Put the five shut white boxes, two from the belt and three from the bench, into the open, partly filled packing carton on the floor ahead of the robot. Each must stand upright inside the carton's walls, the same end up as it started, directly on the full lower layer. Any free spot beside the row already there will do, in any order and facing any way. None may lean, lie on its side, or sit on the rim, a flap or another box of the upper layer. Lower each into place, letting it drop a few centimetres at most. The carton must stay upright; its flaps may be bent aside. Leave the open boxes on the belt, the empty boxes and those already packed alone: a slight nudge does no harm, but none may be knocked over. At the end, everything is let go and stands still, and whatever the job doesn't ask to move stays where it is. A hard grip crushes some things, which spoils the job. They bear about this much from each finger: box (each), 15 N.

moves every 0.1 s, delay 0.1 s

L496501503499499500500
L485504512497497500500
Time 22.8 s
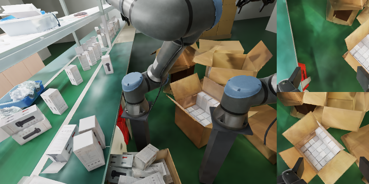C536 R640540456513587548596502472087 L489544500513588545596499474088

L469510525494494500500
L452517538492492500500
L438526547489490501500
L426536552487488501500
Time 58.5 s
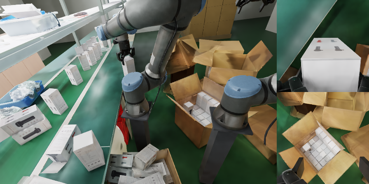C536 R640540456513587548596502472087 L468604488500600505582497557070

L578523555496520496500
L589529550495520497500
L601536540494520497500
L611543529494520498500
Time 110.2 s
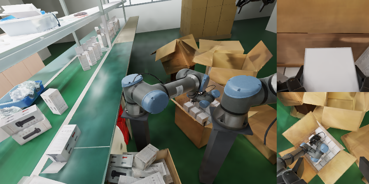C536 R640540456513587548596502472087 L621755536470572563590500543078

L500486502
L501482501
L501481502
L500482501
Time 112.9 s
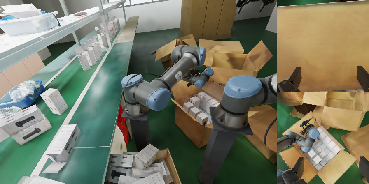C536 R640540456513587548596502472087 L611714559475579556592502539088

L443396554495507496500
L433392548496508496500
L424389540497508495500
L418388530500509496500
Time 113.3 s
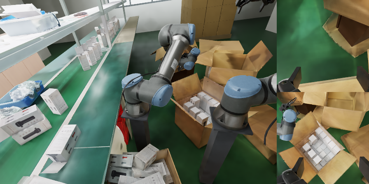C536 R640540456513587548596502472087 L590676577484583553595500530088

L415389518501510496500
L413393506503511497500
L413398494504511498500
L416405484505510499500
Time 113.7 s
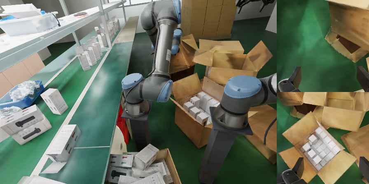C536 R640540456513587548596502472087 L558636583495583555598495517088

L421414474506510499500
L428424467507510500500
L436433462508510501500
L445442460508509502500
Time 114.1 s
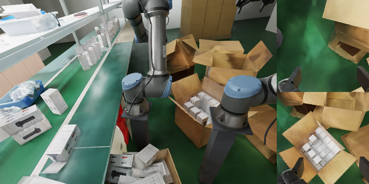C536 R640540456513587548596502472087 L530605573503579562600493504088

L454453460508508503500
L462462462508507503500
L470470466507506503500
L477478472505505502500
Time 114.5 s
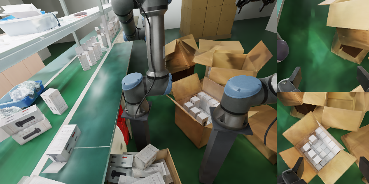C536 R640540456513587548596502472087 L514588558507572569600497493088

L485485479504503502500
L491492488502502502500
L496497495
hold
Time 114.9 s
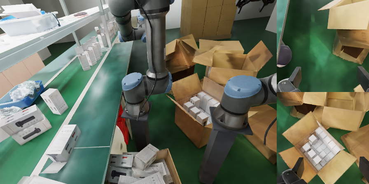C536 R640540456513587548596502472087 L509583551508569572599500489088

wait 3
L496501501500499500500
L485501502500497500500
L469503503500495500500
L450504503499492500500
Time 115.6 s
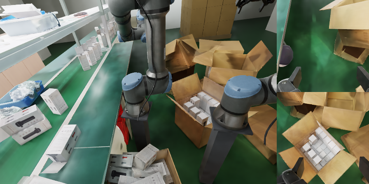C536 R640540456513587548596502472087 L505583551506569572600500491088

L434505502498490501500
L419506499498487501500
L407508494498485501500
L397508486498483500500
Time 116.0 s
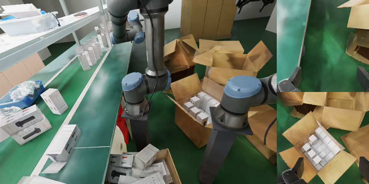C536 R640540456513587548596502472087 L480585551496571570600501505088

L389508477497482500500
L384509467497481500500
L381510456497479500500
L381510444497478499500
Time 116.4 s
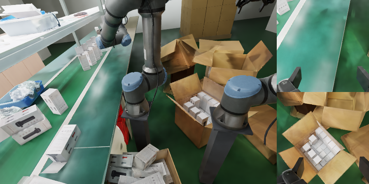C536 R640540456513587548596502472087 L439588542480573565596502528088

L383510433497478499500
L389510422497478499500
L397511413498477499500
L406510404498477498500
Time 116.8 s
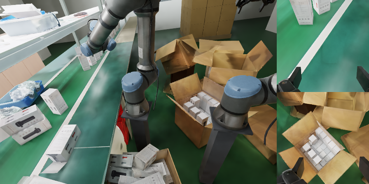C536 R640540456513587548596502472087 L397592517464576554584502554088

L416510399498477498500
L428509395498478498500
L440510395499478498500
L452509396500479498500
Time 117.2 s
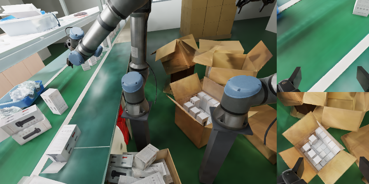C536 R640540456513587548596502472087 L367596479452578540565502576088

L462508400500481498500
L472507405500482499500
L480506413500484499500
L488506424500485499500
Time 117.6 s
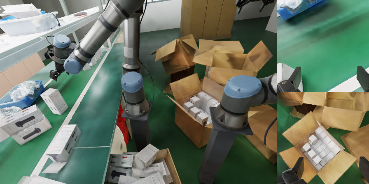C536 R640540456513587548596502472087 L354599443445579527545501589088

L492504436500488499500
L496504448500490499500
L498503462500493499500
L500502477500496500500
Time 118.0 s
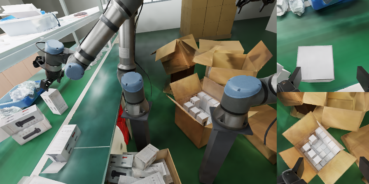C536 R640540456513587548596502472087 L351600420443580519531500595088

L500500491
L500500498
hold
hold
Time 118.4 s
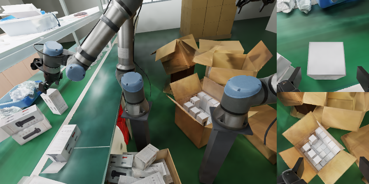C536 R640540456513587548596502472087 L351601416442580517529500596088

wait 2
L496505500500501499500
L493509500500502499500
L492509500
L492509501
L492509502
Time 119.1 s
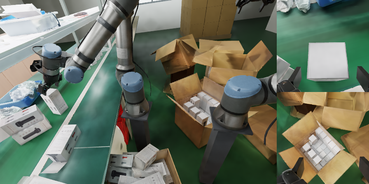C536 R640540456513587548596502472087 L349604416443580518530500595088

L492511502
L493509502
L493509502
L493508502
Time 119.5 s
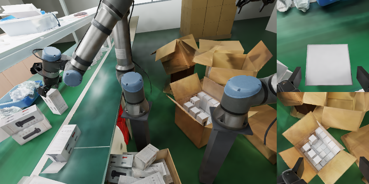C536 R640540456513587548596502472087 L347607417443580518530500595088

L495506501
L496503501500501500493
L498501500500501500493
L497503501500501500493
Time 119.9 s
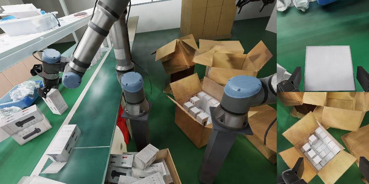C536 R640540456513587548596502472087 L345609417443580519531500595084

L496505501
L495505501
L496504501
L497503501
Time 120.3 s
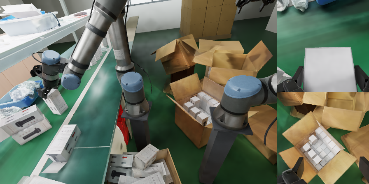C536 R640540456513587548596502472087 L344611418443580519531500595081

L497504501
L497503501
L498501500500500500493
L499499500500500500493
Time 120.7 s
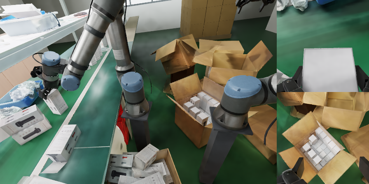C536 R640540456513587548596502472087 L343612418443580519531500595081

L500499499500500500493
hold
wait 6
L499494500
L499488500
